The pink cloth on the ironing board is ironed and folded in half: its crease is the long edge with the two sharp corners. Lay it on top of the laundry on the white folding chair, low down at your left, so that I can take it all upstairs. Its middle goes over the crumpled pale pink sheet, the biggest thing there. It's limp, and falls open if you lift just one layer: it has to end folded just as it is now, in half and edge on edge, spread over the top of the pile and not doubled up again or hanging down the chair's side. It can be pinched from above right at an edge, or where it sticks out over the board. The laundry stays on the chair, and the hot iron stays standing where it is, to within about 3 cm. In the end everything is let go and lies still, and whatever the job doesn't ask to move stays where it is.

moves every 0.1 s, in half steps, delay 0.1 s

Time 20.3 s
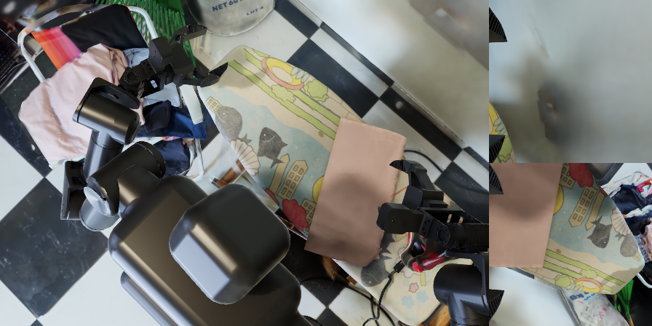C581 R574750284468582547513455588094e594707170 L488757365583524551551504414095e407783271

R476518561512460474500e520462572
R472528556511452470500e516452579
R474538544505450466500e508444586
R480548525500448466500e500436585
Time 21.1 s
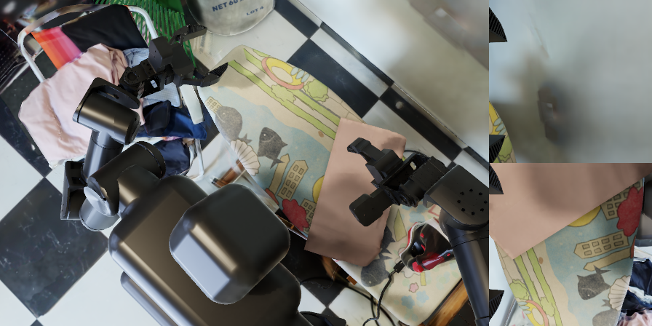C581 R567767295477593528434464566094e596686202 L488757365583524551551504414095e407783271

R559534443475464468500e462438557
R565520441474470473500e461446547
R566506445476478476500e466456537
R554498458483486480500e471468525
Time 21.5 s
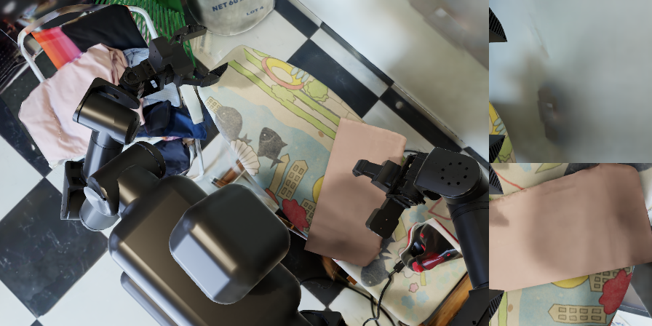C581 R576774285491599509415488551094e589676212 L488757365583524551551504414095e407783271

R534496476490494488500e482480513
R513496491496498495500e492492507
R504496499
hold
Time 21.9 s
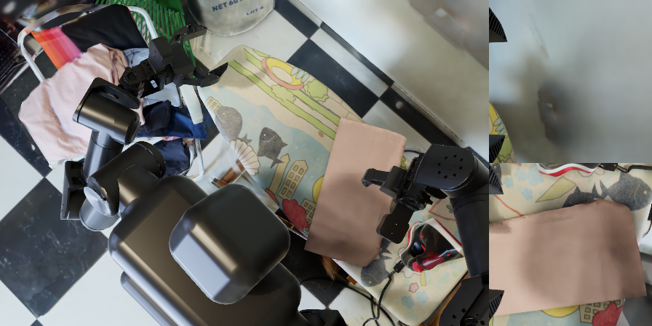C581 R583774279499600500411500545094e585671216 L488757365583524551551504414095e407783271

hold
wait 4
R506510500500500500460
R511522498500498500460
R513528497498500501460
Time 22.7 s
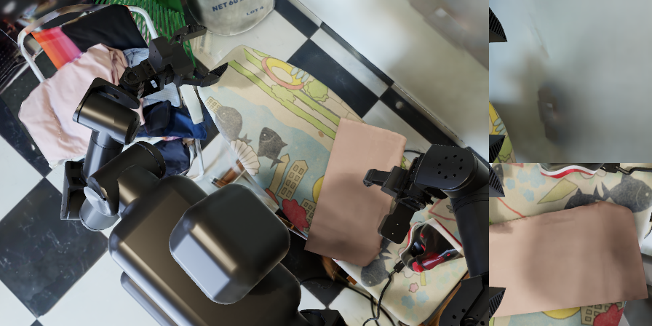C581 R585774279500600500411500545083e586672216 L488757365583524551551504414095e407783271

R511528498498500501465
R513528499500500500482
R508522501501500502491
R508522501
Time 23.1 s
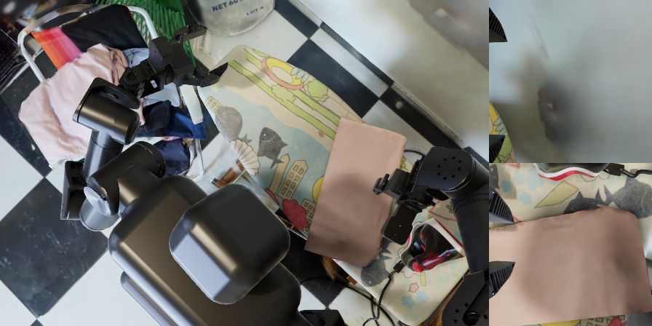C581 R587780278500600499410500544042e588675217 L488757365583524551551504414095e407783271

R510524499
R511528498500498500500
R510524499
R508522501
